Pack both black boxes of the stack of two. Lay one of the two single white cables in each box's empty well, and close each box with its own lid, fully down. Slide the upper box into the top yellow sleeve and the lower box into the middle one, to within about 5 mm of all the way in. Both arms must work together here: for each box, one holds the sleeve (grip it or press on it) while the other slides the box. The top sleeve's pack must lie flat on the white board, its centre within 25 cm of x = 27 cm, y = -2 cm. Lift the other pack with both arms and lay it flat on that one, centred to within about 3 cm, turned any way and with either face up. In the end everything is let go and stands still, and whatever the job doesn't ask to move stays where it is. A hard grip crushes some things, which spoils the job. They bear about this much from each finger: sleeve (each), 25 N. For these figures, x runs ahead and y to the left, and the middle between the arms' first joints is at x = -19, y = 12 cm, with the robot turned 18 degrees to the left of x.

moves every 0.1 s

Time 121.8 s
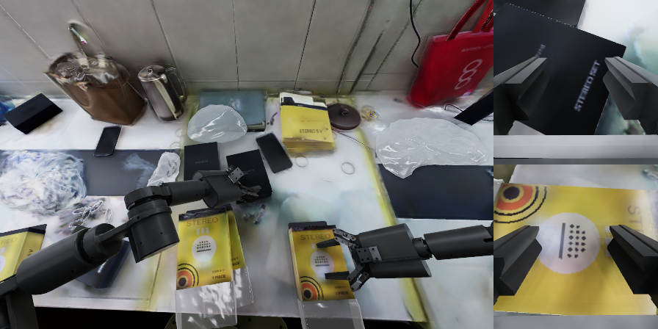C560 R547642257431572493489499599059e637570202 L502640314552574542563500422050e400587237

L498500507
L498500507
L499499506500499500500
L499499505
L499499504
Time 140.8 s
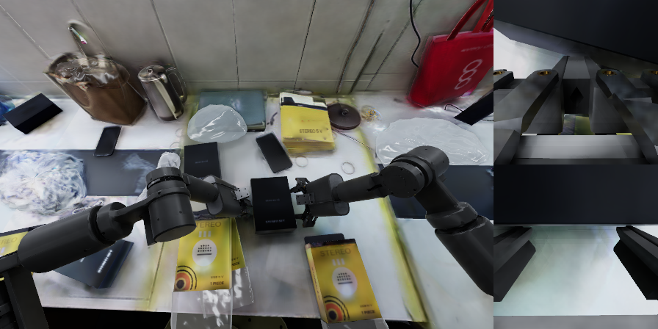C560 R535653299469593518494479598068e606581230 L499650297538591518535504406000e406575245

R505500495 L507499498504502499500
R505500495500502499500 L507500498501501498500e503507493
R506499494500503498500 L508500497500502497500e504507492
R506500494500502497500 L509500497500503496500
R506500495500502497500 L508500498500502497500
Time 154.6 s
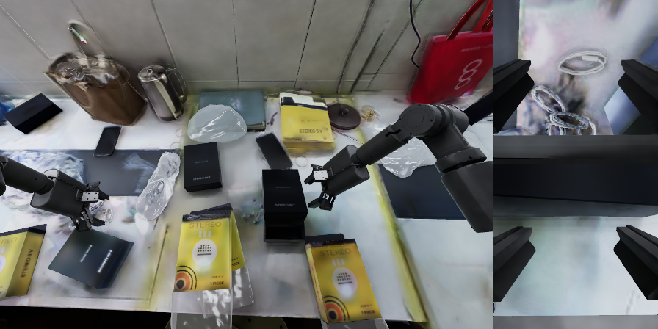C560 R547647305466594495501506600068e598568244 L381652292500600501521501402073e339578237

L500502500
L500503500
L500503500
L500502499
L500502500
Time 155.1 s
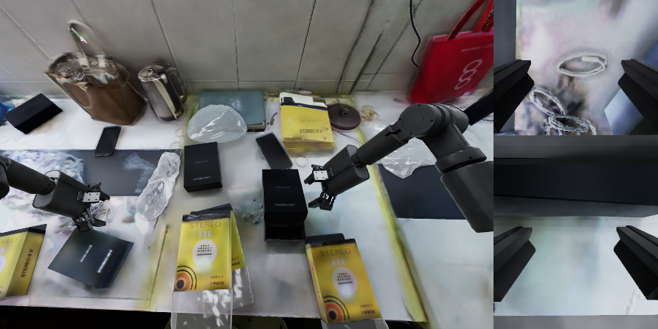C560 R547647305466594495501506600068e598568244 L381653292500600500521500402073e339578237

L500503500
L500503500
hold
hold
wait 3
L500503497
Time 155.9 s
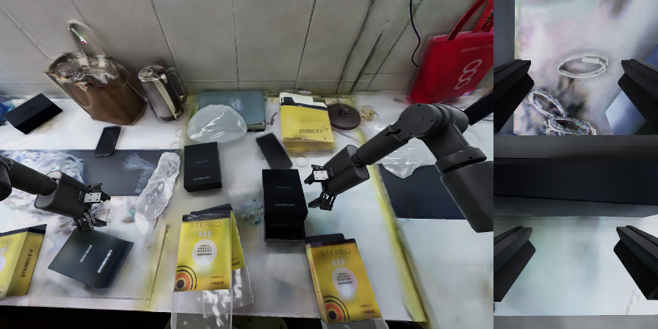C560 R547647305466594495501506600068e598568244 L381654292500600500521500402073e339579237

L500506495
L500506497
L500504499
L500503500
L500504500
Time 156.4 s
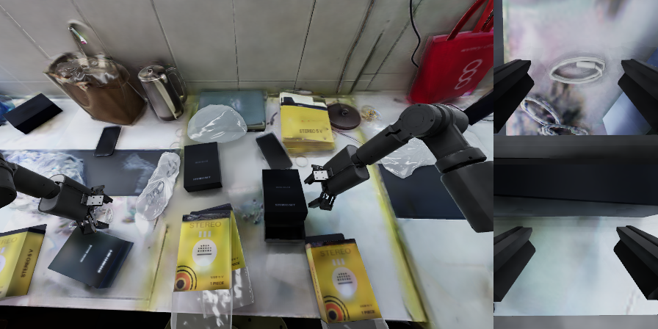C560 R547647305466594495501506600068e598568244 L381657291500600501520500402073e339580236

L500502500500500500495
L500501500500500500495
L500500500500500500495
L500500500500500500492
L500500500500500500492
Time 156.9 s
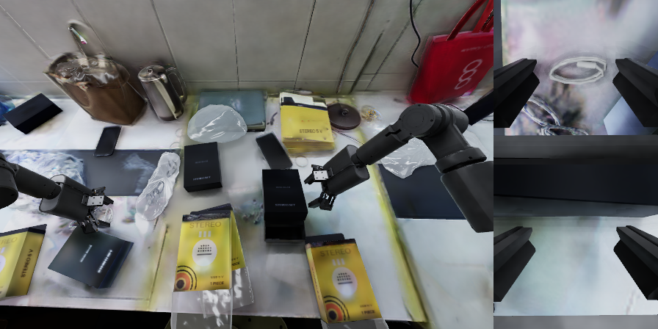C560 R547647305466594495501506600068e598568244 L381657291500600501520500402062e339580236

L500500500500500500492
L500500500500500500492
L500500500500500500492
L500500500500500500492
L500500500500500500492
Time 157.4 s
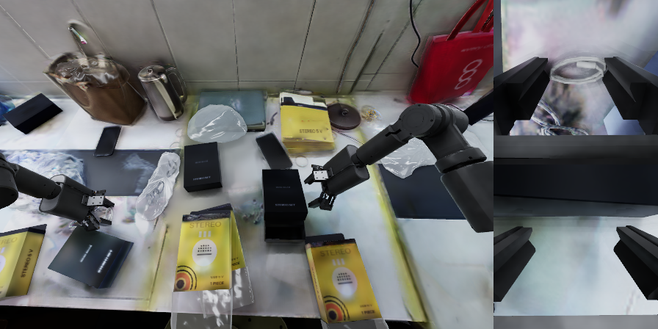C560 R547647305466594495501506600068e598568244 L381657291500600501520500402049e339580236

L500500500500500500495
L500500500500500500495
L500500500500500500506
hold
L500494500
L500488500
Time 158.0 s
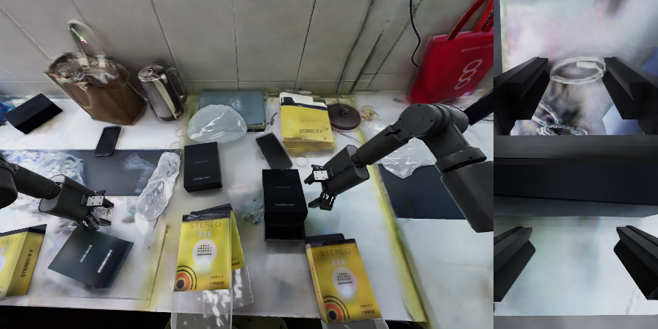C560 R547647305466594495501506600068e598568244 L381656290500600500520500402049e339580236

L500486500
L500485501
L500485501
L500486500
L500486500
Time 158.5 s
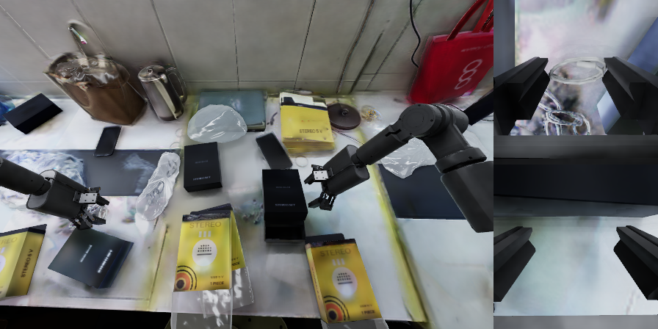C560 R547647305466594495501506600068e598568244 L382649290500600500519500402049e339578238

L500485500
L500485500
L500486500
L500492500
L500498500
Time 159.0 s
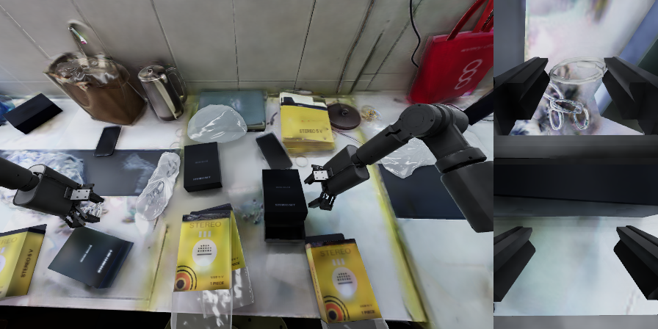C560 R547647305466594495501506600068e598568244 L382643290500600500519500402049e340576240

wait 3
L509499502501503499500e503501502
L533496506503511496500e513503506
L564490510505521492500e526505512
L592482511508529489500e538505517
L612472508511535486500e547504519
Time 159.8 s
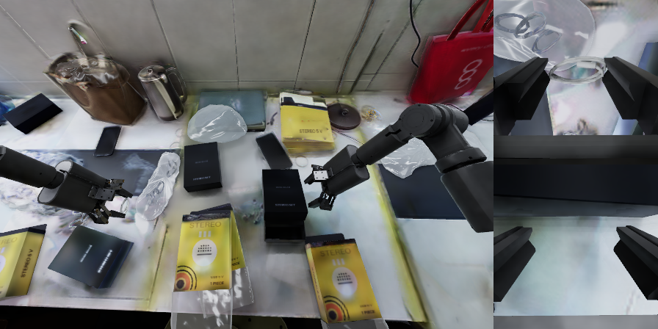C560 R547647305466594495501506600068e598568244 L411638293514599507485509401049e351577244

L624462501514540485500e554501519
L627452493516541486500e558497518
L622445484517540486500e558493516
L611443476518536487500e554490512
L592447473516530489500e546490508
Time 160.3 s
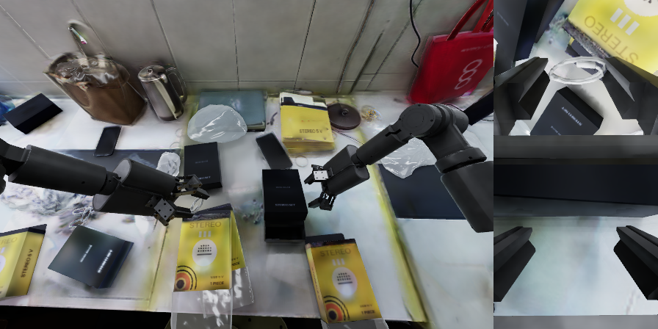C560 R547647305466594495501506600068e598568244 L473612285546588513432544441049e378575251

L568457475513524492500e536490505
L539473484508514495500e521494502
L515490493503505498500e508498501
L502498499
hold
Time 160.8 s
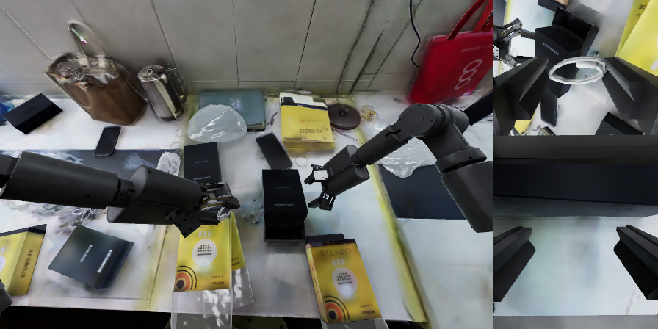C560 R547647305466594495501506600068e598568244 L488602279555583512427554459049e388572252

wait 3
L504503500500501500500e501501499
L513508499500504499500e505503497
L524516498501508498500e509506495
L533522497502511496500e513508493
L539528496503513496500e516510491
